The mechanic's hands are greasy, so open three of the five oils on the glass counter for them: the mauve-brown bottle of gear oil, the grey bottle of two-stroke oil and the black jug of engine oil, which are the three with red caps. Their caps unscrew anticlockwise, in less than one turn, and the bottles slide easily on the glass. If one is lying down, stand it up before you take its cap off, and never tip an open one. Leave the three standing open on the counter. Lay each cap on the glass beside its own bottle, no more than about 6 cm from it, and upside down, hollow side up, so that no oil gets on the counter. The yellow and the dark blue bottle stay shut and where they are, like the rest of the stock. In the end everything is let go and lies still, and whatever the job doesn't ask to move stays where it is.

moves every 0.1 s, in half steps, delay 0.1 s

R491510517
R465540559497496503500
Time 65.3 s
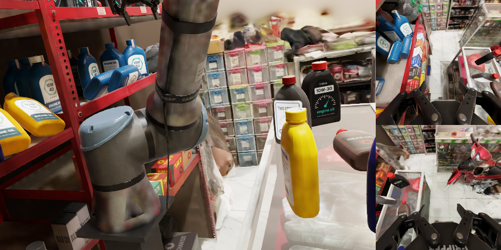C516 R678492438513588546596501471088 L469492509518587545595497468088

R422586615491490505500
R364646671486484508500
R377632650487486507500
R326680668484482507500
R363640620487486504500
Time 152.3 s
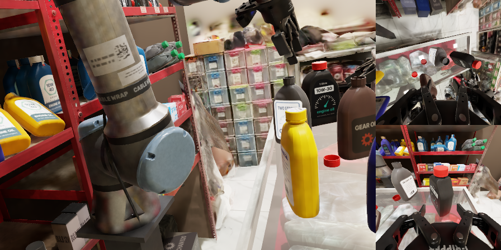C516 R617563519418550528533500595087 L568529474534591523549462578061

L527506540503524511500
L526506542501524513505
L527506543501524513505
L527508543501524513505
L527508543501524513505
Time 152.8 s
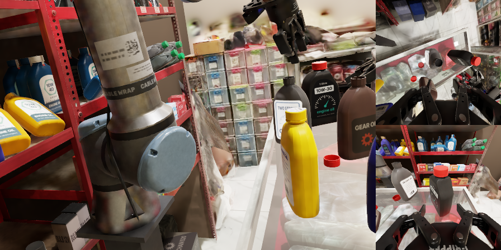C516 R617563519418550528533500595087 L571530479531593520561464571064

L529508542501524513500
L527508540501524513500
L527506543501524513500
L526506542503524511500
L526506542503524511500
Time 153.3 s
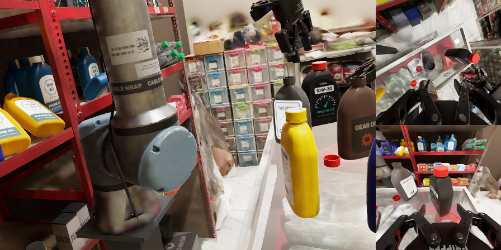C516 R617563519418550528533500595087 L576531485527595517572468562067

L526508542503524511500
L527508543501524513500
L526508542501524513500
L527508543501524513500
L527508543501524513500
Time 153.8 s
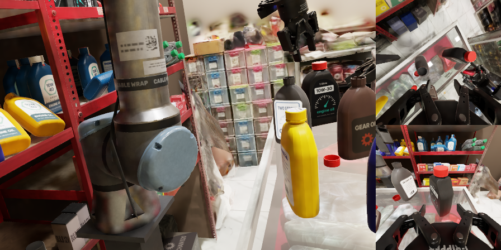C516 R617563519418550528533500595087 L579532491523596515581472552067

L527506543501524513500
L526506542501524513500
L526506542500526511500
L526508542500526511500
L527508543498526510500
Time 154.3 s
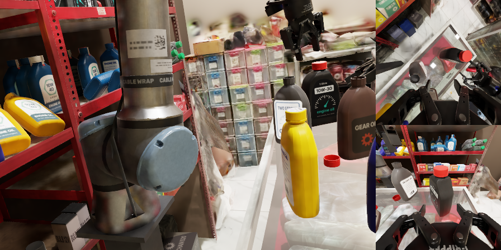C516 R617563519418550528533500595087 L583533497519597512588478541067

L526508542498526510500
L527508543498524510500
L527508543498526510500
L527508543498526510500
L526508542498526510500
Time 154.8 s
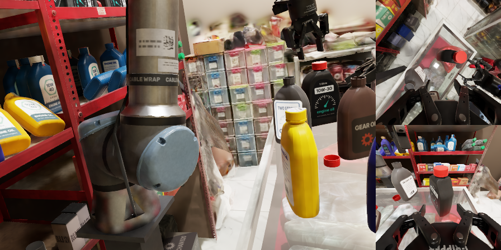C516 R617563519418550528533500595087 L587534503515598509594483529067

L526508542498526510505
L526508542497524508505
L526508542497524508505
L526508542497524508505
L526508542496526510500
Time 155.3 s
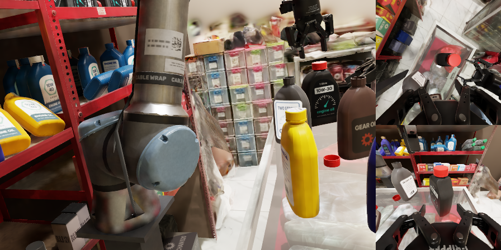C516 R617563519418550528533500595087 L591535509512599506598488516071

L526508542498524510500
L524508540498524510500
L522508537497522508500
L520508533497520508500
L518506530498518507500
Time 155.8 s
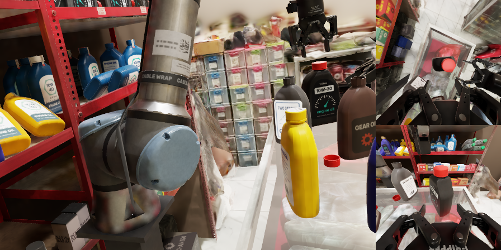C516 R617563519418550528533500595087 L595536515507600504600492504072

L516506529498516507500
L516506526498514504500
L514506523498514504500
L512506522498512504500
L511504520498512504500
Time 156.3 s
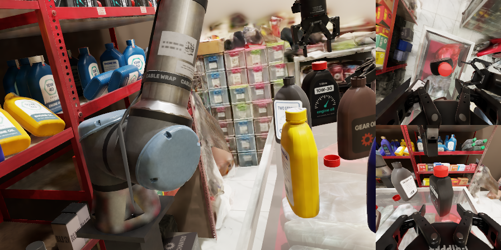C516 R617563519418550528533500595087 L598537519505600502600495495072

L509504519498510504500
L509504516498508504500
L509504516498508504500
L508504514500508503500
L507504513500506503500
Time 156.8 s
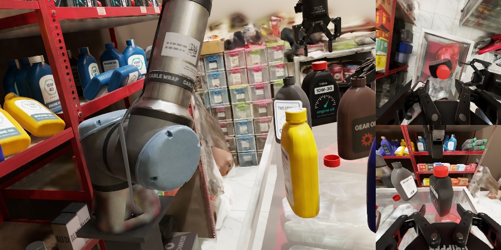C516 R617563519418550528533500595087 L599537521503600501599497490072

L507504510
L505504509500504503500
L505504509
L505504509499504501500
L505504509499506501500
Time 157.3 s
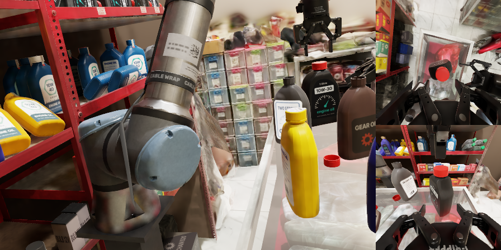C516 R617563519418550528533500595087 L600537523502600501599499488072

L505502509
L505502509
L505502509500504503500
L505504509
L505504509500504503500
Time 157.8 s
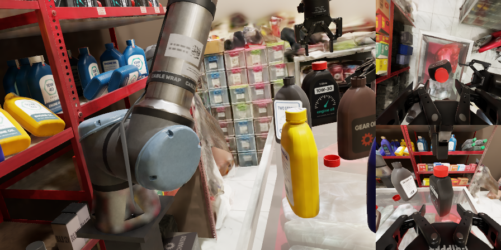C516 R617563519418550528533500595087 L601537524501600500599499485072

L505504509
L506504506499506501500
L504504504
L503502503
L503502503
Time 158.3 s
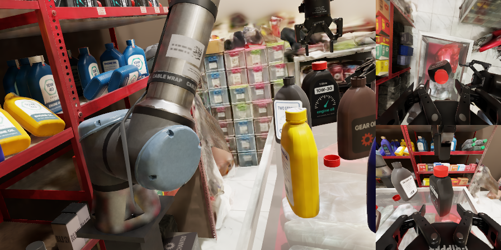C516 R617563519418550528533500595087 L601537524500600500599500483072

hold
hold
hold
hold
hold
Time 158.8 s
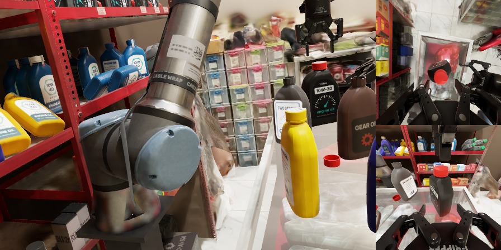C516 R617563519418550528533500595087 L601538525500600500598500482072

hold
L497508500
L497514500
L499520501
L499522501
L499522501
L499522501
L500522500
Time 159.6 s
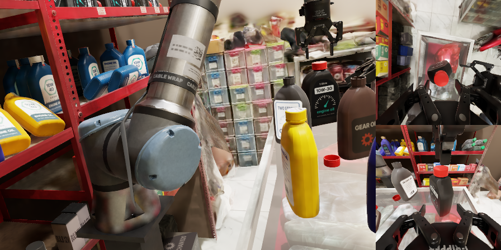C516 R617563519418550528533500595087 L601540525500600500598500482072

L500520500
L500518500
L500516500
L499514499
L499514499
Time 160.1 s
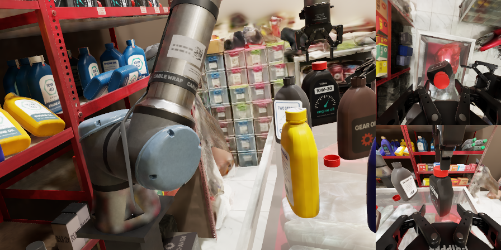C516 R617563519418550528533500595087 L601543525500600500598500482072

L497512500
L499510501
L499510501
L500510500
L500510500
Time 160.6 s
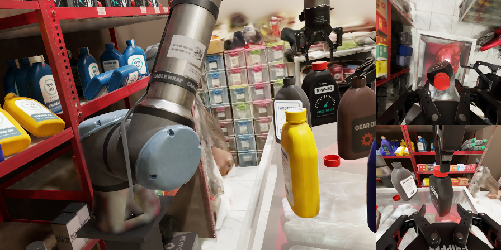C516 R617563519418550528533500595087 L601544525500600500598500482072

L500510500
L500510500
L500510500
L500510500
L500510500
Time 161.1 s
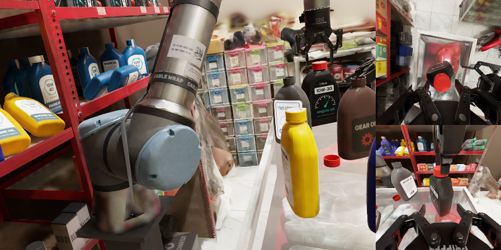C516 R617563519418550528533500595087 L601546525500600500598500482072

L499508499500500500462
L499504499500500500462
L499504499500500500462
hold
L500500500500500500477
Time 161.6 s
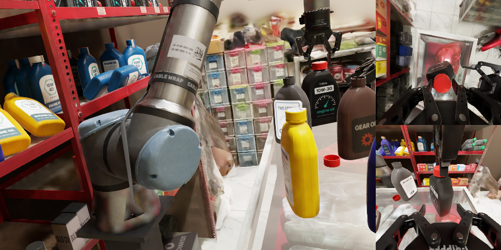C516 R617563519418550528533500595087 L601547525500600500598500482052

L500500500500500500486
L500500500500500500486
L500500500500500500486
L500494500
L500490500
R490502504 L499490499500526500490
R481504509 L500490500500554500490
R471508513 L501490501501578499490
R467510515 L501490501501592499490
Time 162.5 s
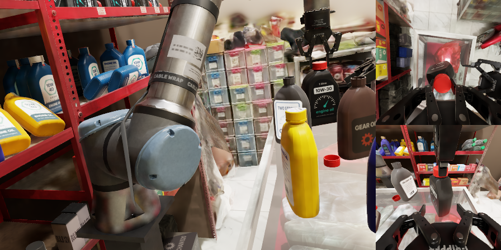C516 R616563520418550528533500595087 L601546525500600499596500473047

R473508512 L501492501501578499490
R473508512500500500495 L501492501501554499490
R473508512500500500495 L501492501501532499490
R471508511500500500495 L501492501501516499490
R471508511 L501492501501508499490
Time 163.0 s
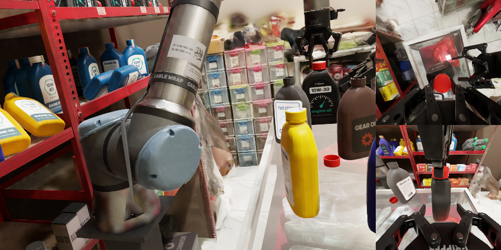C516 R612564522418550528533500595084 L601546525500600499581500442047

R473508509 L501492501
R476508509 L500492500
R480508508 L500494500
R481506507
R481506507
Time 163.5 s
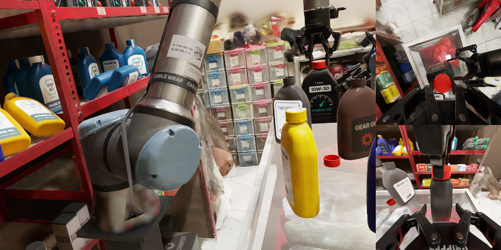C516 R609565523418550528533500595082 L601545525500600500579500439047

R484506507
R484504507
R486504505
R487504504
R490504504
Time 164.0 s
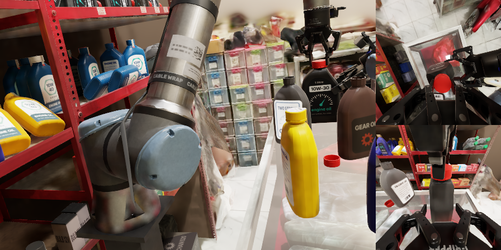C516 R606566524418550528533500595082 L601545525500600500580500440047

R490504504
R490504504
R490504504
R491504503
R491504503
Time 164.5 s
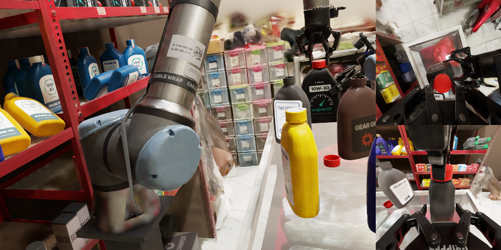C516 R605566524418550528533500595082 L601545525500600500580500440047

R491504503
R491504503
R491502503
R491502503
R493502504
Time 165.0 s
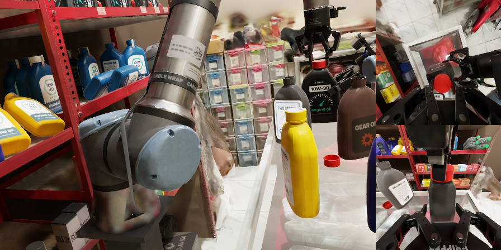C516 R604567525418550528533500595082 L601545525500600500580500440047

R494502503500500500462
R497502503500500500462
R497502503500500500462
hold
R499500501500500500477
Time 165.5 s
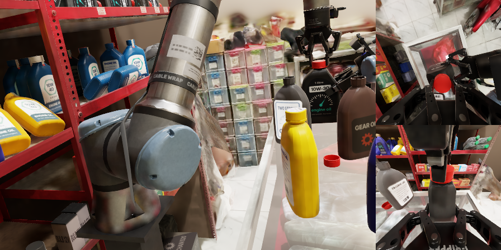C516 R603567525418550528533500595063 L601545525500600500580500440047

R499500501500500500484
R500500500500500500484
R500500500500500500484
L500500500500478500490
L500500500500454500490
L500500500500420500490
L500500500500396500490
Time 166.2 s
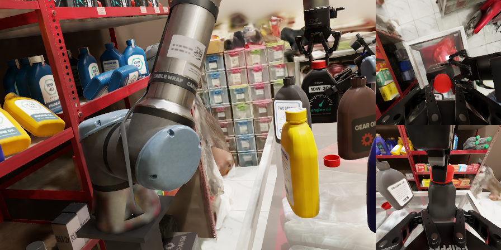C516 R603567525418550529533500595060 L601545525500600500584500446047

L500500500500378500490
L500500500500368500490
L500500500500372500490
L501500499500378500490
L501500499500394500490
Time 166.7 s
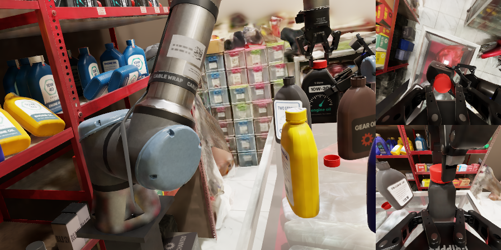C516 R603567525418550528533500595060 L601545525500600500600500505047

L501500499500406500490
L501498499500418500490
L501498499500424500490
L503496500500428500490
L503494500500430500490
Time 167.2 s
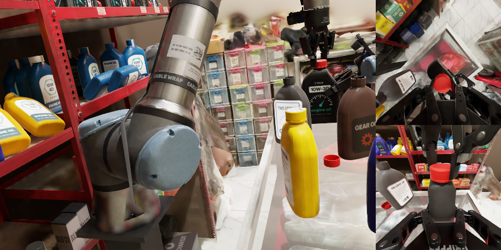C516 R603567525418550528533500594060 L601545525500600500586500552047

L503494500500430500490
L503492500500430500490
L501490499500430500490
L501488499500430500490
L500484500500448500490
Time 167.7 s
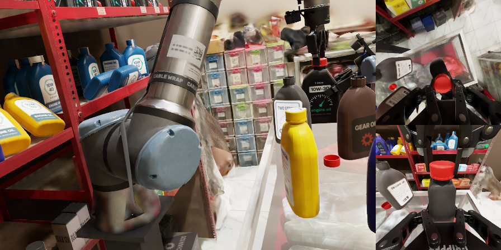C516 R603567525418550529533500594060 L601544525500600500561500579047

L500480500500464500490
L500472500500480500490
L501466501500490500490
L501470501
L500478500
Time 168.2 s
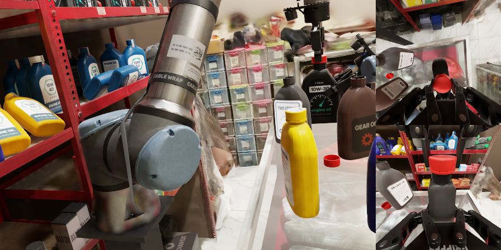C516 R603567525418550528533500594060 L601541525500600500545500589047

L500488500
L499494499
L500496500
hold
hold
hold
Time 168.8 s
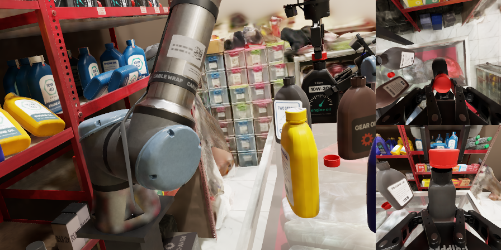C516 R603567525418550528533500595060 L601539525500600500545500589047

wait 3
R500504500 L501492499499506496490
R500508500 L503484497499512490490
R500508500500500500525 L506480497498522483490
R500508500499500501525 L507480499496530476490
R500508500497500500525 L510482499497538470490
R500506500497500500525 L511484497495544466490
